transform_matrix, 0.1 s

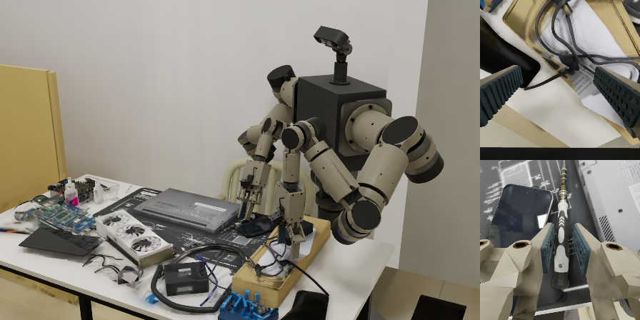R 359 54 30, 41 33 -85, 43 -89 -14, 21. L 386 446 108, 0 -2 -100, -1 -100 2, 76. Camera 948 1613 831, -32 -88 -34, -94 34 0
right matrix: 0.803 0.433 0.408 0.359 0.312 -0.890 0.331 0.054 0.507 -0.139 -0.851 0.030; gripper: 0.021
left matrix: 1.000 -0.010 -0.002 0.386 -0.010 -1.000 -0.016 0.446 -0.002 0.016 -1.000 0.108; gripper: 0.076

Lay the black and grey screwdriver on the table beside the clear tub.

right matrix: 0.805 0.432 0.408 0.359 0.311 -0.891 0.330 0.054 0.506 -0.139 -0.851 0.024; gripper: 0.004
